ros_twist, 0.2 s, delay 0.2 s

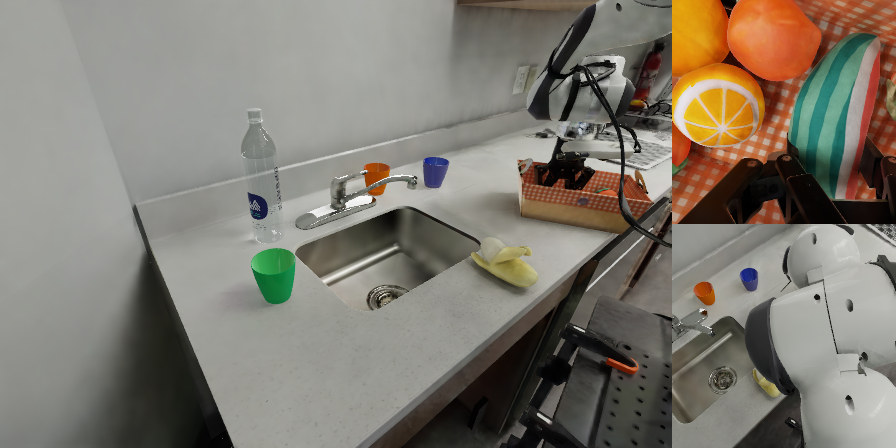R 528 367 27, -1 -1 -100, -60 80 0, 46. Camera -456 236 427, 62 60 -51, 69 -72 -1

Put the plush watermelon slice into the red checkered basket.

twist: {linear: {x: -0.001, y: 0.001, z: -0.002}, angular: {x: 0.00, y: 0.00, z: 0.00}}
gripper: {position: 0.011}
